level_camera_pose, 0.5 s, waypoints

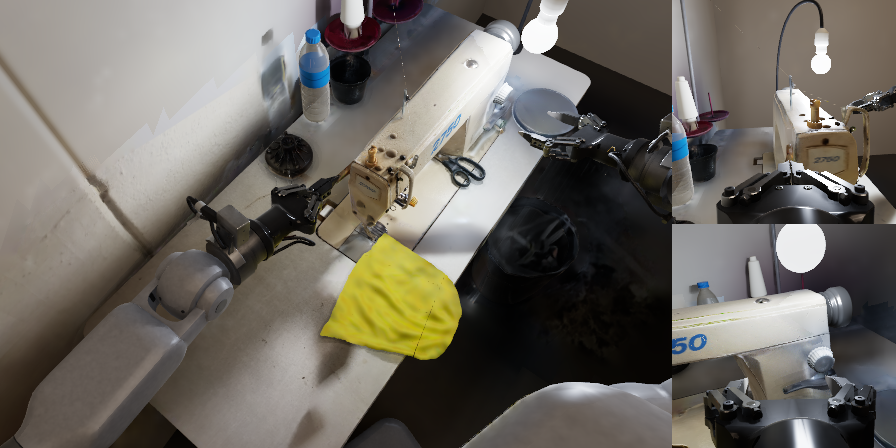R 377 679 611, -61 34 72, 78 8 62, 87. L 1 652 466, 66 17 73, 74 0 -67, 0. Camera 852, 0 87 50, 100 0 0
R594670403439534572578508562087 L500663366566517573574500433000

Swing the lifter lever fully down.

R594670403440534572578508562087 L500667366566518573574500433000
